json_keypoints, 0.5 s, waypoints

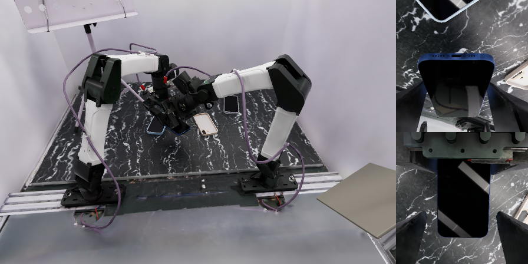R 244 4 127, 53 47 -71, 65 -76 -1, 85. L 294 44 95, -1 0 -100, 64 -77 -1, 72. Camera -503 -10 719, 75 -6 -66, -9 -100 0
{"right": {"points": [179.8, -52.7, 212.0, 209.5, 43.2, 128.0, 277.7, -36.0, 126.7]}, "left": {"points": [296.3, 43.7, 215.0, 323.9, 8.8, 94.5, 265.1, 79.0, 95.5]}}

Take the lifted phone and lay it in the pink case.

{"right": {"points": [184.1, -52.5, 192.3, 212.9, 44.2, 108.8, 281.1, -35.8, 105.9]}, "left": {"points": [296.1, 43.8, 215.3, 318.2, 15.4, 94.9, 270.3, 72.6, 95.7]}}
